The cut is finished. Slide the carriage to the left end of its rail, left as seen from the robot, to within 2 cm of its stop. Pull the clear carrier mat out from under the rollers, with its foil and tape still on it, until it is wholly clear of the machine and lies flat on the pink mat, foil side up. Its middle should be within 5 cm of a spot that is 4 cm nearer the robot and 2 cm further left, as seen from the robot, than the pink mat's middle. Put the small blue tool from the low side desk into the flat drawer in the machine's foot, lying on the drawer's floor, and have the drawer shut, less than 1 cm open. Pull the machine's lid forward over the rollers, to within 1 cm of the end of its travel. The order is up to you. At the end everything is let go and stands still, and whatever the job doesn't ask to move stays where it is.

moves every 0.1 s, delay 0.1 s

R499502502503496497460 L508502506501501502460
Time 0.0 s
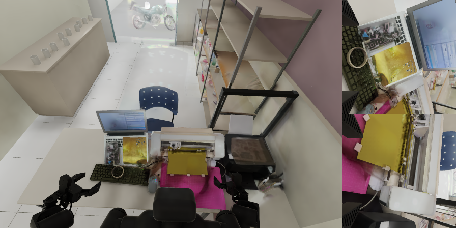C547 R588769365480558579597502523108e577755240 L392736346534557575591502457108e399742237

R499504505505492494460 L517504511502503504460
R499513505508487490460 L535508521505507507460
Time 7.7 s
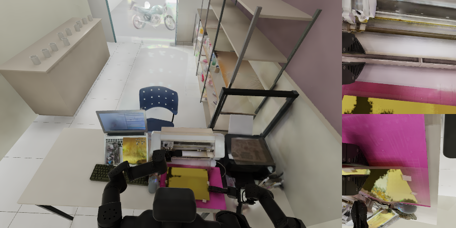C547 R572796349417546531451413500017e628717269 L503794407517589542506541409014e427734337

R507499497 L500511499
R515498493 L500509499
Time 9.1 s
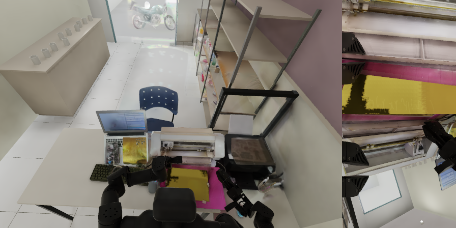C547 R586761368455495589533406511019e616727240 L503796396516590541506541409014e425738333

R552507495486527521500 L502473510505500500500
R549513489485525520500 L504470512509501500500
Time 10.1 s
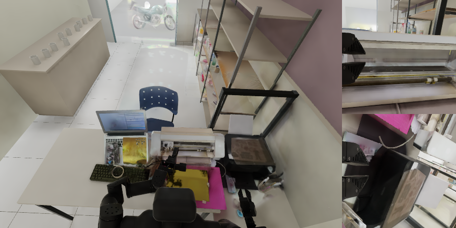C547 R628787341525550583592461495019e593718210 L516770416531527591500596471014e424749322

R496527444482515519500 L508493515520503501500
R491525441483515519500 L505498510513502500500
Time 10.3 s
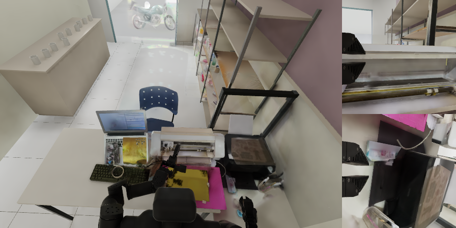C547 R628794329526564572596475488019e590715207 L519768419534510594500599490014e424751320

R490525441483514518500 L502499505506501500500
R491523445484513517500 L499502502
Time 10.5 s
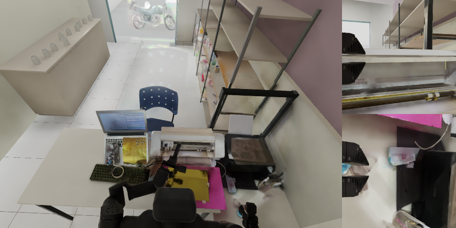C547 R625800317522576560597487480019e587712205 L520767421535502594500600498014e426751320

R494516460488510512500
R498510474492507507500e506490500
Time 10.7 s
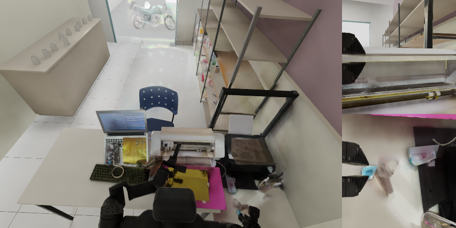C547 R623805306517585550596497473019e586711203 L520767421535502594500600498014e426751320

R500505488496503504500e508492501
R502502495
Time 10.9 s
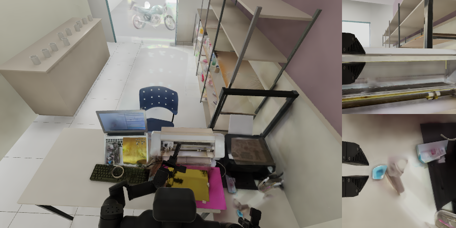C547 R622806302515588546595500469019e586709203 L520767421535502594500600498014e426751320

hold
hold
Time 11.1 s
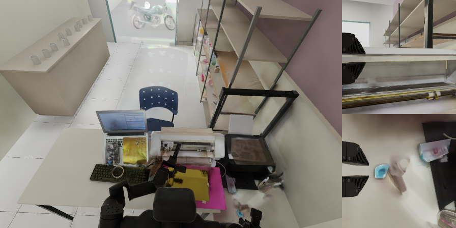C547 R622806302515588545595500469019e587709204 L520767421535502594500600498014e426751320

hold
R503506508501500499540 L499500507500500500512
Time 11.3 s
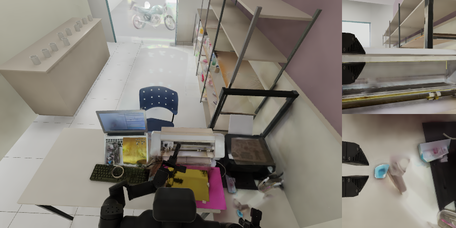C547 R622806302515588545595500469019e587709204 L520767421535502594500600498014e426751320

R505510516502499499540 L499501514500500500512
R506516531503498500540 L498500517500500500509
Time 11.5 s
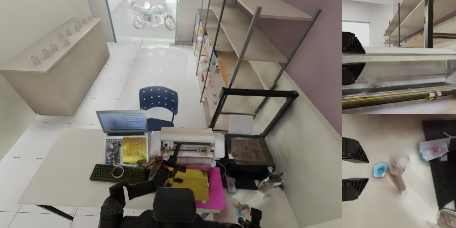C547 R623808303515588545595499469038e589711205 L520767423535502594500600498020e426751320

R509521539504498499538 L498500517
R508524533504498499527 L499500513
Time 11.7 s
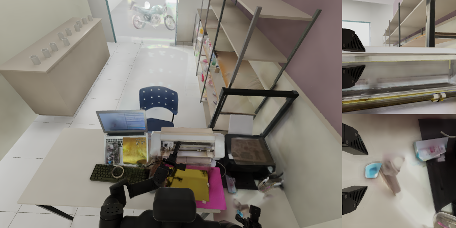C547 R625811310515587547595499470064e592715208 L520768426535502594499600498025e427750322

R503526522502499500516 L499500510
R501523511500500501505 L500500505
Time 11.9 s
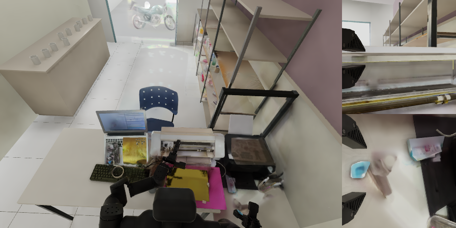C547 R627816315516585549596499471082e595720212 L520768429535502594499600498025e428750322

R499518506 L500499502
R499510502
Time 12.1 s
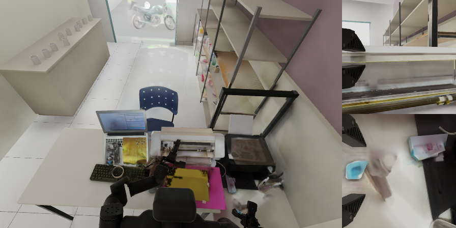C547 R627820317515586549596500471085e595723214 L519768430535502594499600498025e428750323

R498504501
hold
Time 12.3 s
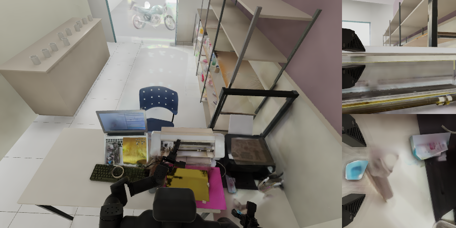C547 R627822317515586549596500471085e596724215 L520768429535502594499600498025e428750323

hold
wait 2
R500500500500500500460 L500500500500500499481
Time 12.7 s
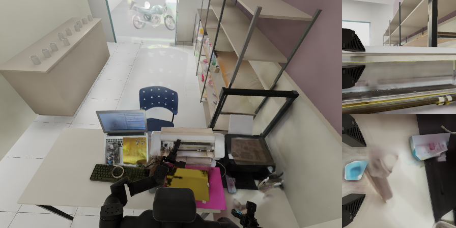C547 R627822317515586550596500471085e596724215 L520768429535502594499600498025e428749323

R499500500500500500460 L500500500500500499481
R499500500500500500460 L500501500500500500487
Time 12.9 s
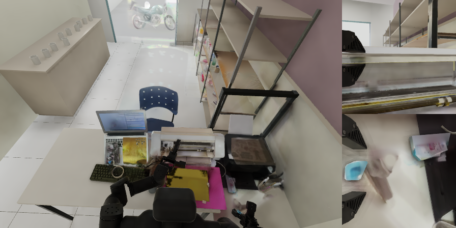C547 R627822317515586550596500471069e596724215 L520768430535502594500600498016e428750323

R500500500500500499460 L500499500501500500495
R499500499500500500466 L500499492501500500495
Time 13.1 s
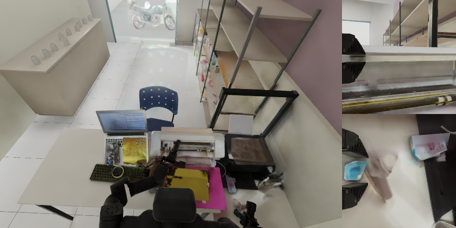C547 R627822318515585550596500471042e596724215 L520768430535502594500600497012e428750323

R499501498500500500476 L500499484500500500495
R500501498500500500478 L501499475
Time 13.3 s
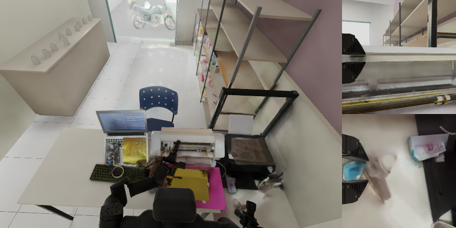C547 R627822318515585550596500472035e595724215 L520768428535502594500600498012e427750322

R500501498500500500478 L501499470
R500491498500500500478 L501499467
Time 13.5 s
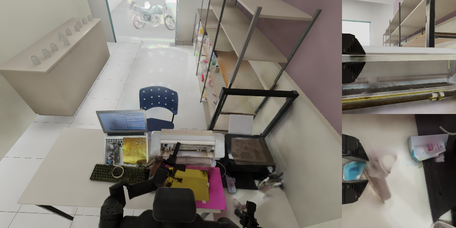C547 R627822318515585550596500472035e595724215 L520768422535503594500600497012e426751320

R500481498 L501499466
R499467506 L501499473
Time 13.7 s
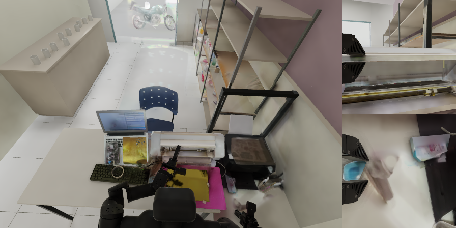C547 R626820317515586549596500471035e595723214 L519768416535503594500600497012e424752318

R496460512 L501499479
R486464525501497499490 L501499486
